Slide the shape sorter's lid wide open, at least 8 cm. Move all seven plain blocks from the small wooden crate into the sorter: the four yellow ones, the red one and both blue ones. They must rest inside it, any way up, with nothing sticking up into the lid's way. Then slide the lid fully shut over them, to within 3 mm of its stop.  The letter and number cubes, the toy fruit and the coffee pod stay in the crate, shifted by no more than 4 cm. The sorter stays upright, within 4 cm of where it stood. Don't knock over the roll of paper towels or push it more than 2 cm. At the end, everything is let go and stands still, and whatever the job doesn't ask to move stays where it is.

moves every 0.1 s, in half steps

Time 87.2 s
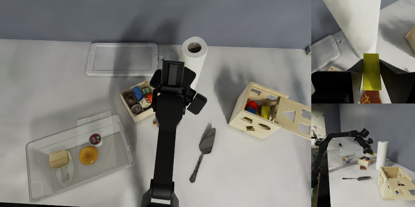C564 R524655341528571565584514448024

R629486468493490481490
R630488469493490481490
R632492473491490482490
R624494479492492484490
R619498482495492485490
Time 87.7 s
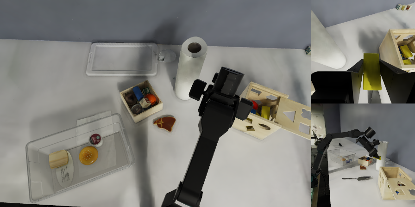C564 R557654334533571562589498455024

R592500487495492487490
R576500490495494489490
R550498497496496493490
R538498496499498494490
R518498500
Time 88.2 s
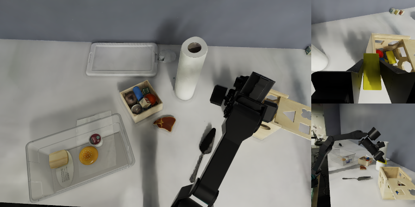C564 R572655332535571561590491458024

R505496502
R496494502
R498496501
R498496501
hold
